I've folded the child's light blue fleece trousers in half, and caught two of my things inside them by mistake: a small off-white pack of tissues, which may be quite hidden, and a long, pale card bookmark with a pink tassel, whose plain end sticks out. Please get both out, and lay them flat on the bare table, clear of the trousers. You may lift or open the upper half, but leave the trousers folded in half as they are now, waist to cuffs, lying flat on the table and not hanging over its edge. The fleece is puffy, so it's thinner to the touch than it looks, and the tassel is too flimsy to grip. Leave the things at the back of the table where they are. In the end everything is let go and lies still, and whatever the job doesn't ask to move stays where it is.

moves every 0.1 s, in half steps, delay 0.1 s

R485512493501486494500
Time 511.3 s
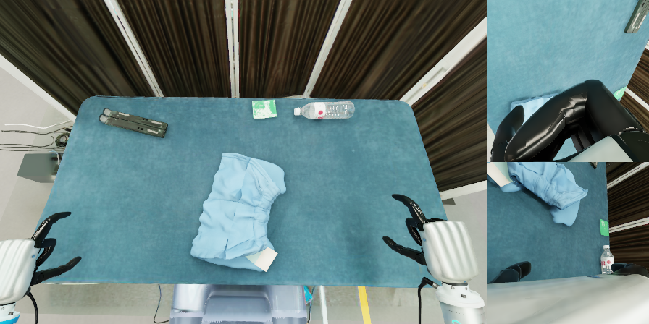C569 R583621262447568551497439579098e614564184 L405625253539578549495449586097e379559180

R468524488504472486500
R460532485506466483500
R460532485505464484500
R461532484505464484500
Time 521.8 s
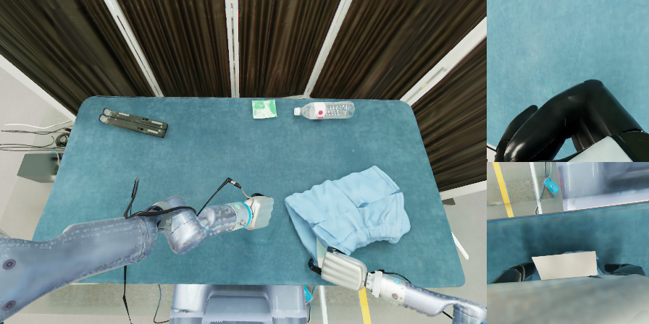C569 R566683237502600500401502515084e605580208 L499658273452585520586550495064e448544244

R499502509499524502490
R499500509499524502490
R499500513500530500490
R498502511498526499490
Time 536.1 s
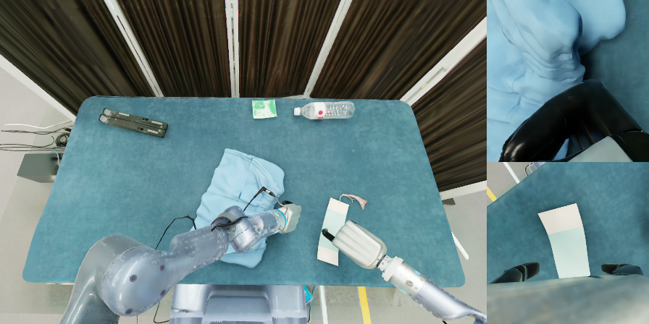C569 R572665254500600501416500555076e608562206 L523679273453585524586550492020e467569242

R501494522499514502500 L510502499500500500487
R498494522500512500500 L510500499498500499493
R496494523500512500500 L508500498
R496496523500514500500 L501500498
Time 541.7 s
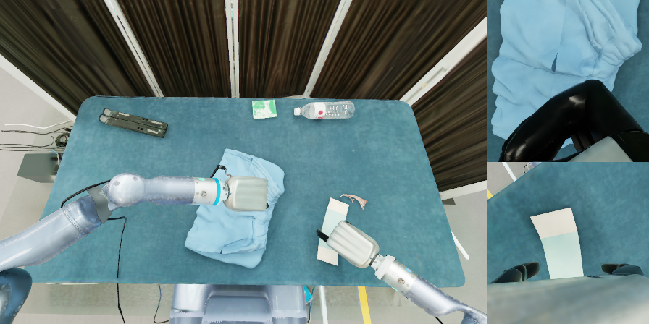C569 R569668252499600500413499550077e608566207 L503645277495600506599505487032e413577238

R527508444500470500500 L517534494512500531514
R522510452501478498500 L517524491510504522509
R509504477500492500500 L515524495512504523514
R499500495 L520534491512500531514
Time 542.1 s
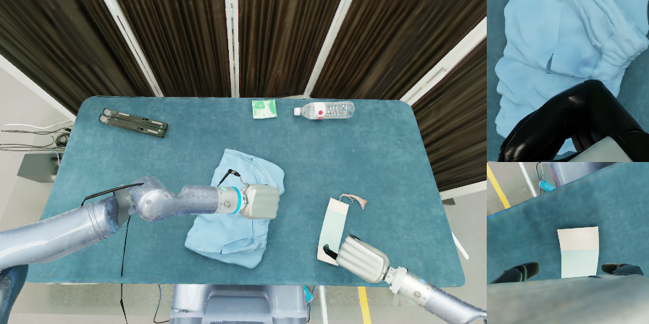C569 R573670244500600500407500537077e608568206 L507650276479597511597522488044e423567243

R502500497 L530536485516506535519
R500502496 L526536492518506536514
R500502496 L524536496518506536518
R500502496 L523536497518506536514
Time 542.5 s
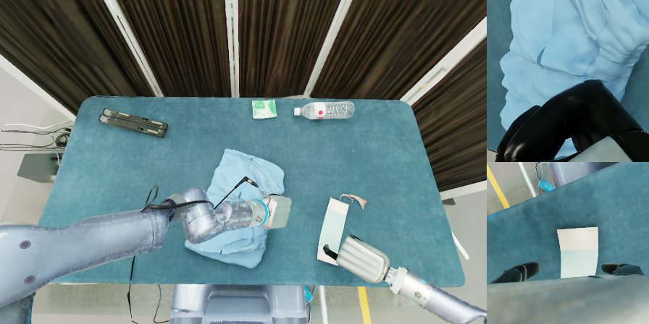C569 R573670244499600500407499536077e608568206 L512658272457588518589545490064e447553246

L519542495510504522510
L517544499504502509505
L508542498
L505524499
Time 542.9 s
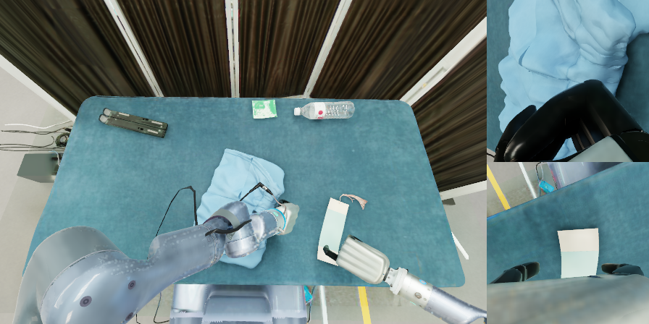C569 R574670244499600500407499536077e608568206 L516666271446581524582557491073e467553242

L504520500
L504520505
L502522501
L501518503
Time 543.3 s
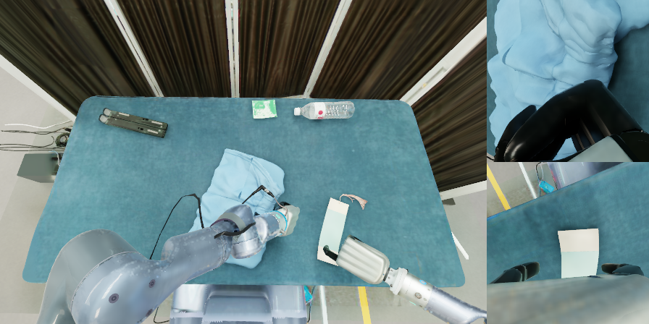C569 R574670244499600500407499536077e608568206 L518670271446581524582557491073e469557241

L502514501
L502514501
L501514503
L501514503
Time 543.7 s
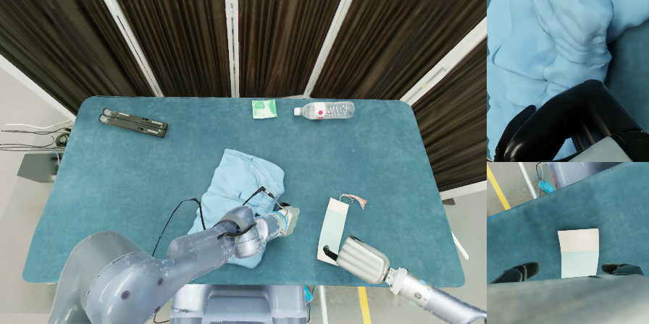C569 R574670244499600500407499536077e608568206 L518673270446581524581557491073e470560241

L501510503
L499504502
hold
L498500503
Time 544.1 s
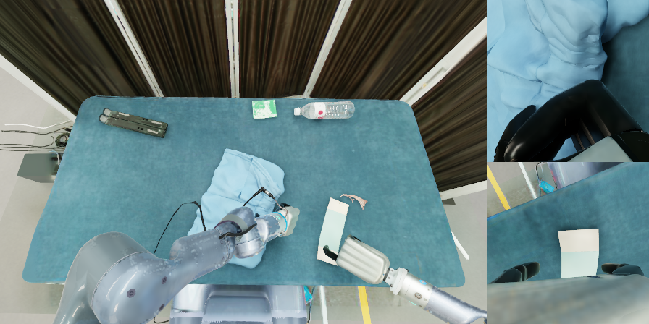C569 R574670244499600500407499536077e608568206 L519675270446581524582557491073e470562241

L496500502
L498500503
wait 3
L500504500
L500506500
L498508499
L500508500
L500508500
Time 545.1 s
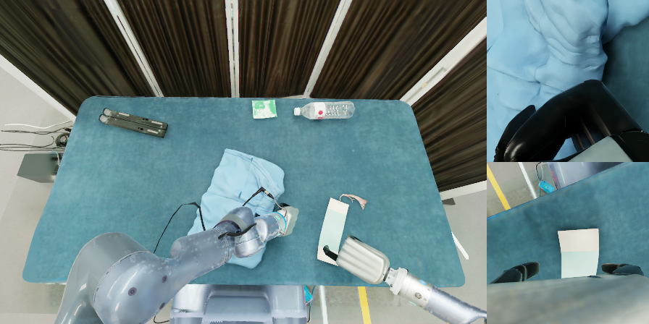C569 R574670244499600500407499536077e608568206 L518676271446581524582557492073e470563241

L500508500
L500508500
L500508500
L501510498
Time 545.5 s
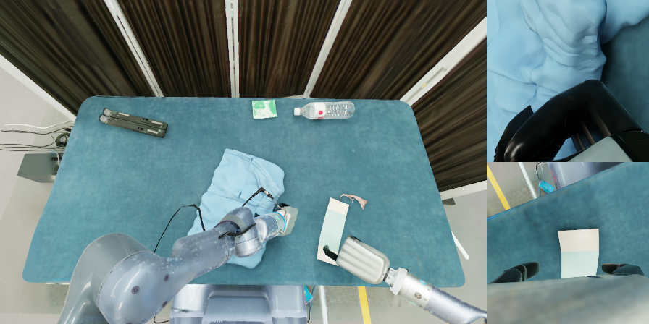C569 R574670244499600500407499536077e608568206 L518677271446581524581557492073e470564241

L501508498
L500500500
hold
L500498500
hold
L494498499
L488498500
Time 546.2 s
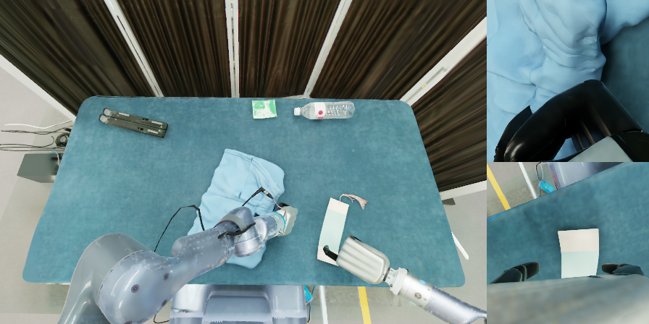C569 R574670244499600500407499536077e608568206 L518677271446581524582557492073e469564241

L482498503
L480500502
L480502502
L487500502
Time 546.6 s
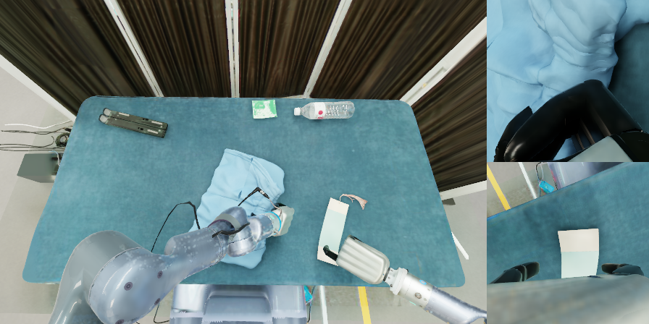C569 R574670244499600500407499536077e608568206 L515677271446581524582557491073e468563242

L489500503
L487500502
L483502501
L483502501
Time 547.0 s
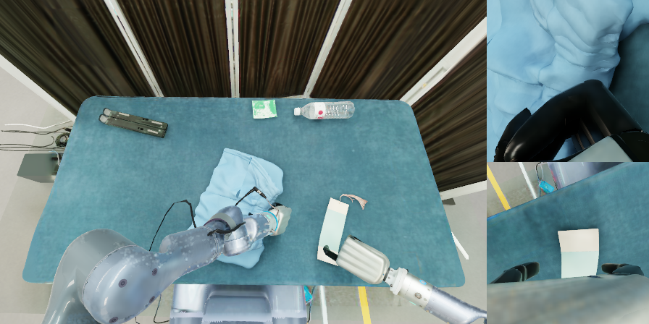C569 R574670244499600500407499536077e608568206 L513677271446581524582557491073e467562242

L487500502
L493500500
hold
hold
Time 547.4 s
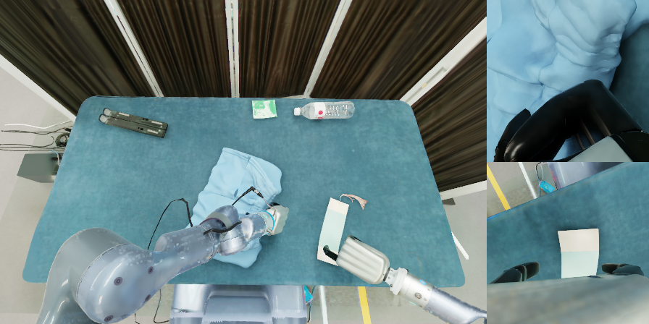C569 R574670244499600500407499536077e608568206 L511677272446581524582557492073e466561243

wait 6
L502496501500500500495
L502494501502500501495
L504492500502500501492
L505492499501502503493
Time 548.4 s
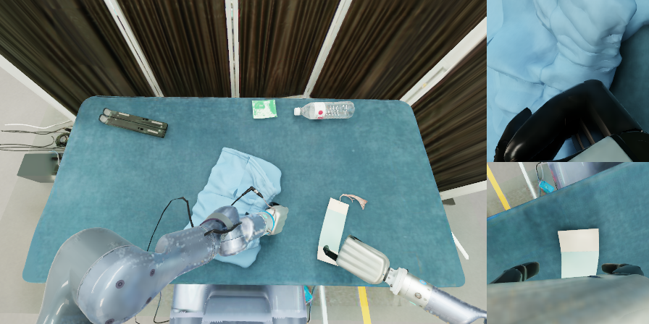C569 R574670244499600500407499536077e608568206 L511676272445580524581558492073e467560242

L507494500501500503488
L510494499501500503491
L511496502501500505486
L510498499500500504490
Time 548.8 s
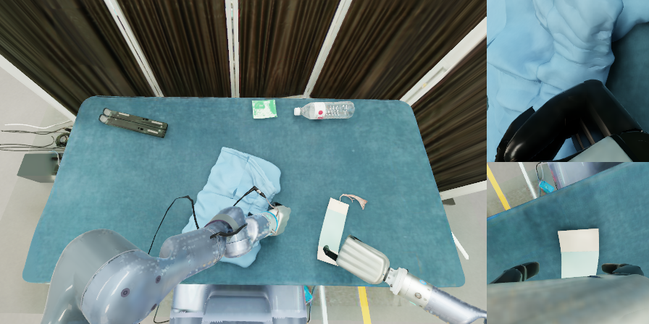C569 R574670244499600500407499536077e608568206 L512675272444579525580560492057e469559241

L514498497501500503486
L511500497500500504491
L510502499500500504486
L510504499500498504491
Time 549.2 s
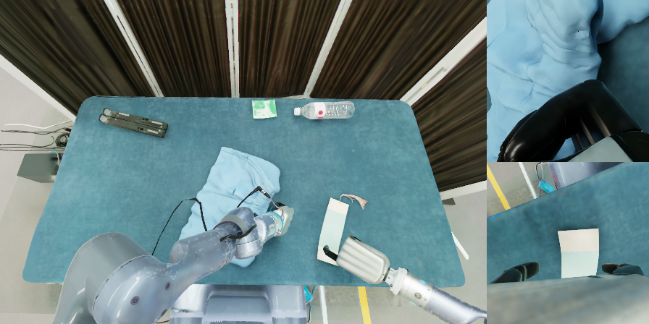C569 R574670244499600500407499536078e608568206 L514675271441577526578562492035e471560240

L508506498500500504486
L511504497500500504491
L508506498499500502489
L508508498500500500493
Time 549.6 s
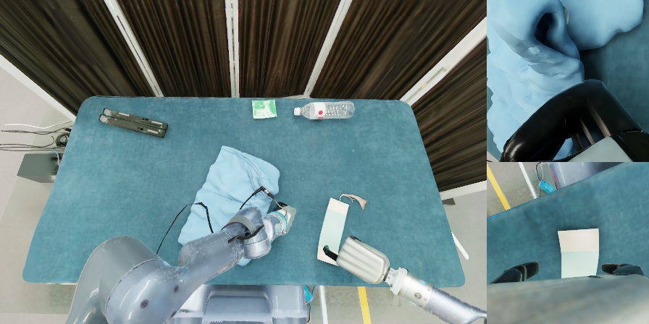C569 R574670244499600500407499536078e608568206 L516676272439575526576565492017e473562239

L507508497498498499489
L507508497498500499490
L505506496498500499490
L503504495
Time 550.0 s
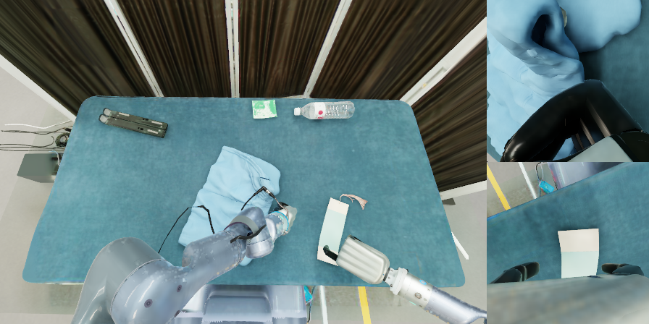C569 R574670244499600500407499536078e608568206 L516676272438574526575565492016e473564239

L503504495
L503504495
L503504495
L503504495
L503504495
L503504495
L503504495
L503504495
L498482496495498490490
L493462500491498480490
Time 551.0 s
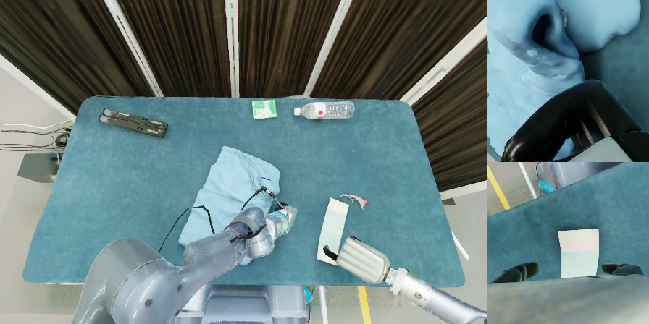C569 R574670244499600500407499536078e608568206 L516676272439575526576564491016e471563240

L490450505491498476490
L490448508491498476491
L485440510490498471492
L479432511489498468492
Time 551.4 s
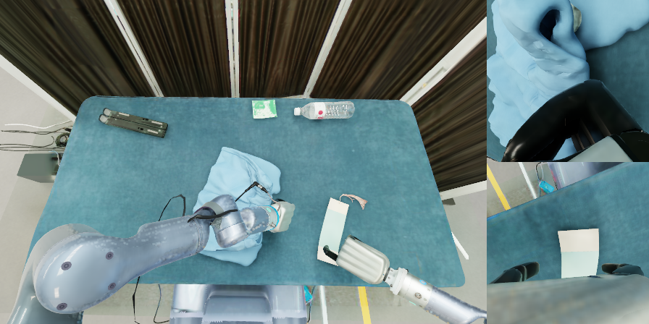C569 R574670244499600500407499536078e608568206 L514666272452585521585551487013e455560245

L468430514486496466493
L466428514484496465493
L457430516482494464493
L454432514481496461493
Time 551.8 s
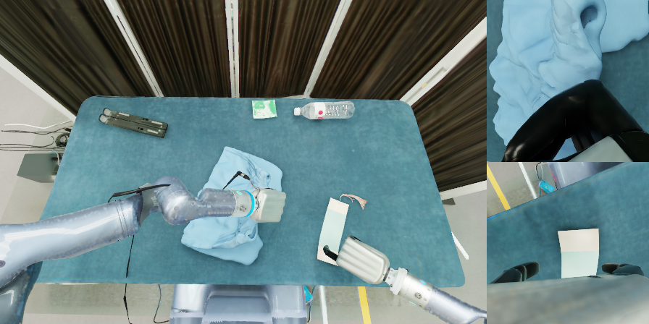C569 R574670244499600500407499536078e608568206 L508652275473595514594529484012e427566245

L448438518481496461493
L445440518480496463493
L442446519482496464493
L441450521483498462493
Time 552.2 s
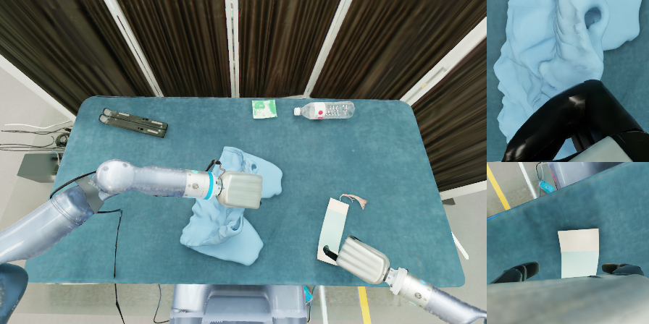C569 R574670244499600500407499536078e608568206 L497640280498600504598502483012e412576237

L454464514485498470493
L470476508491498480493
L482486503494500487494
L484488507496500488494
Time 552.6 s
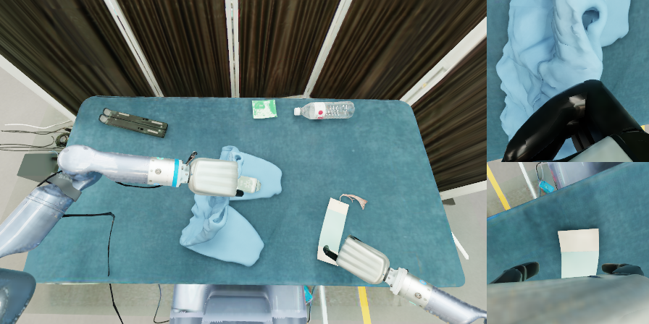C569 R574670244499600500407499536078e608568206 L489634282515599496597484484012e410581235

L490490505496500491494
L491490504498500492494
L491490504498500492494
L492488505498500492494
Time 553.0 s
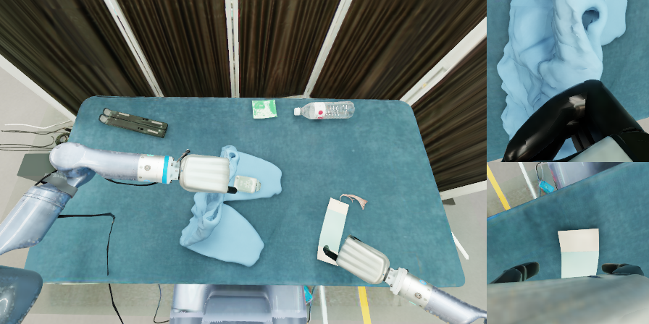C569 R574670244499600500407499536078e608568206 L485633283520598494596479484012e411582235

L494490506497500493494
L498492503
L502494501
L503496499
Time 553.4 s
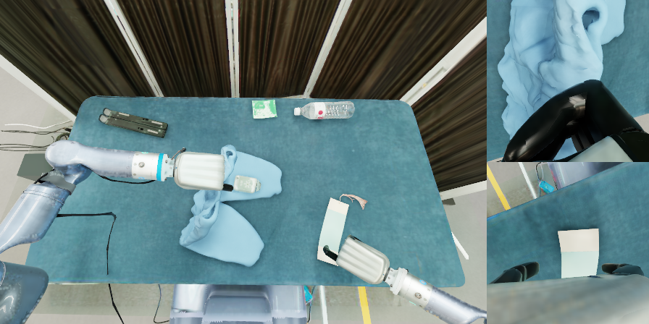C569 R574670244499600500407499536078e608568206 L484632284523597492596476485012e413582236

L503496499
L502496501
hold
hold
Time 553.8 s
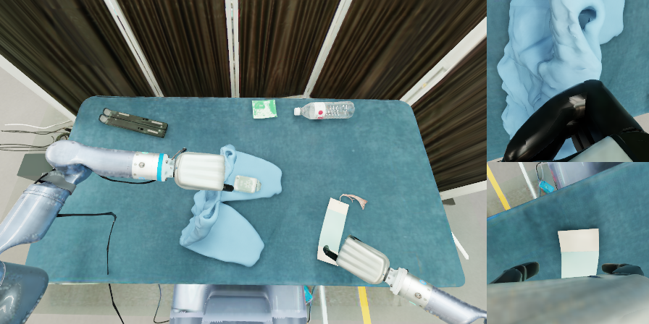C569 R574670244499600500407499536078e608568206 L484632284523597492596476485012e413582236

hold
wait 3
R483496525499510502500
R464492548496520502500
R461490554498522503500
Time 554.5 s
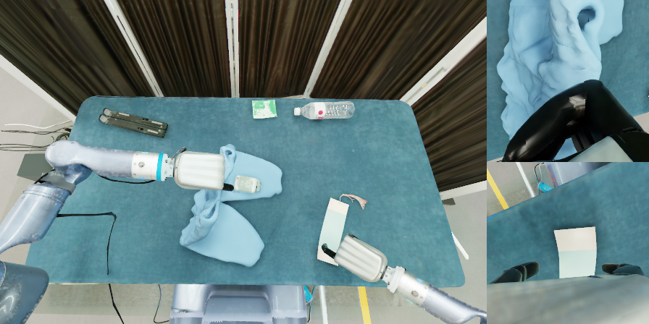C569 R571670246499600499409499540078e608568207 L484632284524597492596475485012e413582236

R465492551497522501500
R463492555496524502500
R462490552496522502500
R463492550496522502505
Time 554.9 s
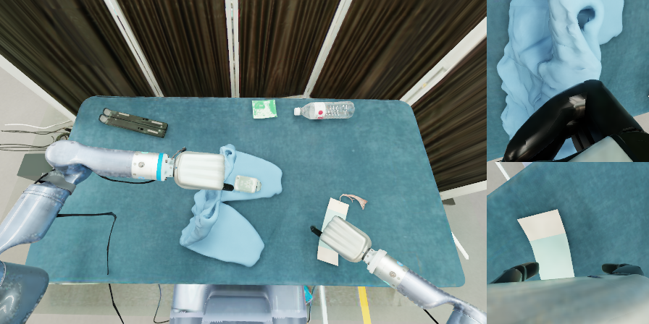C569 R564668257497600498416499555078e607566209 L484632284524597492596475485012e413582236

R458492554495524504505
R459492550495522504500
R455494548494522506500
R451496550494526506500
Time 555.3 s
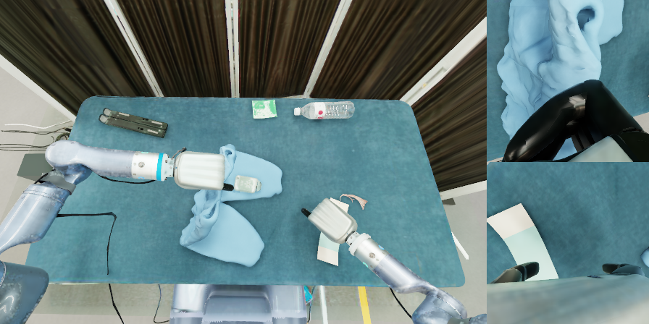C569 R557667268496600496426500567079e605567212 L484632284524597492596475485010e413582236

R455494540496522507500
R451498536496520507505
R448500544495522504505
R447496538496520507500
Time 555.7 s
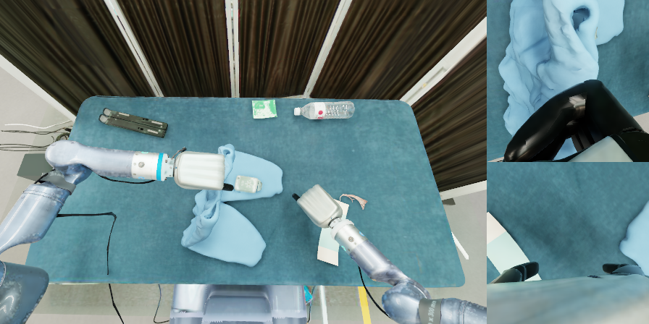C569 R549667277493600495437500578080e601571217 L484632284524597492596475485008e413582236

R446498535496518507500
R442504538497520505500
R443502536499516506500
R444506534499516506500
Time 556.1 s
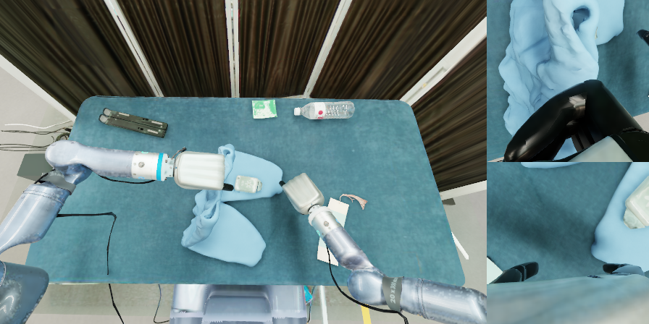C569 R539667284489599494448500586080e592575227 L484632284524597492596475485008e413582236

R447506534498518503500
R446506528498516503500
R467502515501510503500
R476502513501508503500
